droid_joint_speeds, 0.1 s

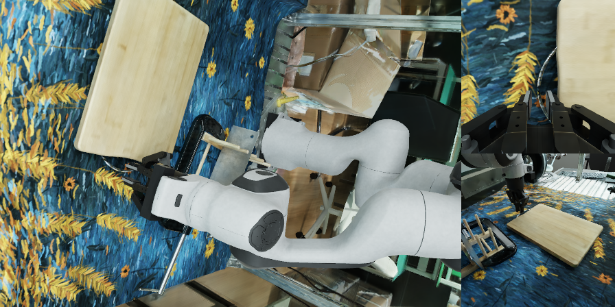R joints 6 28 4 -125 -4 153 -24, 546 93 34, -1 -1 -100, -14 -99 1, 20. Camera 1067 -76 634, -81 11 -58, -59 -20 78

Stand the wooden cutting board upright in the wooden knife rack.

[0.00, 0.03, 0.00, 0.00, -0.01, 0.03, 0.01, 0.77]
